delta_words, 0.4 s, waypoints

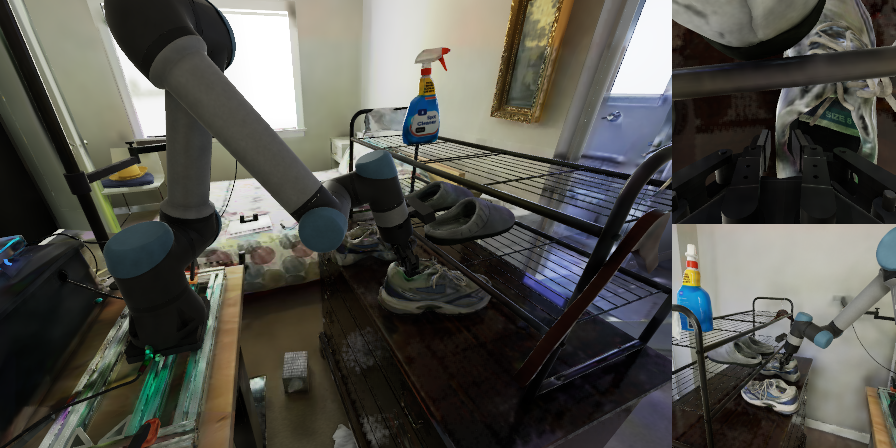R 168 398 555, 33 94 7, 22 0 -98, 22. Camera 474, -1 44 90, 100 3 0

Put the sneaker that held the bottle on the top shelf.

R left 3 up 3 near 1 tipleft 1 close 21
